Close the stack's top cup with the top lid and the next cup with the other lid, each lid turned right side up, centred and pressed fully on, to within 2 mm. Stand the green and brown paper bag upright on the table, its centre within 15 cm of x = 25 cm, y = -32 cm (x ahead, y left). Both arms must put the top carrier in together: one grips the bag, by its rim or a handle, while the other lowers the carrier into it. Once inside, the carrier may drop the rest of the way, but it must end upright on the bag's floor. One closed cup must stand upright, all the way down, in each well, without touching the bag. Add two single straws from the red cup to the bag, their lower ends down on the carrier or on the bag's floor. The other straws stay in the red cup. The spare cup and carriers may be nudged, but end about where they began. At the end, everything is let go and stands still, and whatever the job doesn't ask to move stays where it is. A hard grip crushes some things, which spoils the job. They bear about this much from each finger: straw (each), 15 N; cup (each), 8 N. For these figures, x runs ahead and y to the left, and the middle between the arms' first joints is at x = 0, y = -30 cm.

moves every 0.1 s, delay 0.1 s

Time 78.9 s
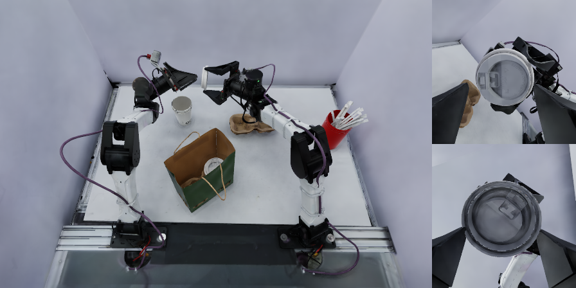C559 R488666423420507559489596474090 L479666426585476548512422439086

L500497500
L500497500
L500497499
L500497499
L501498499500501500500
L503498499500503500500
L505498500500504500500
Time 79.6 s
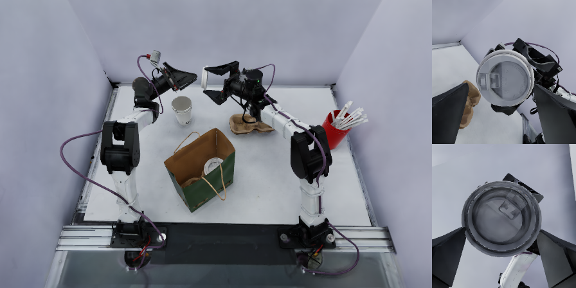C559 R488666423420507559489596474090 L479666426584475548512422439086

L507499500500506500500
L509499500500508500500
L511500501500509500500
L511505502500509500500
L510510502499508501500
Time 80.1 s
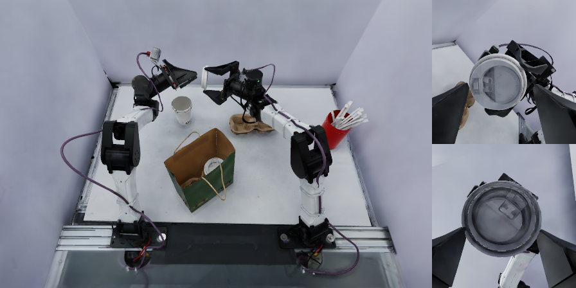C559 R488666423420507559489596474090 L479663426585474545509422439086

L508511501499506501500
L507509500500505501500
L507506500501505501500
L507507501501504501500
L507507501500504502500
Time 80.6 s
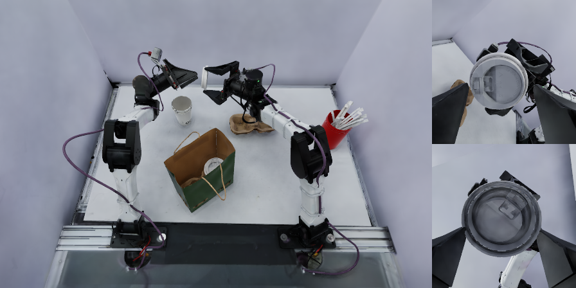C559 R488666423420507559489596474090 L480664426586474543506421439086

L506508501500503501500
L505506500
L503502500
hold
L500497500
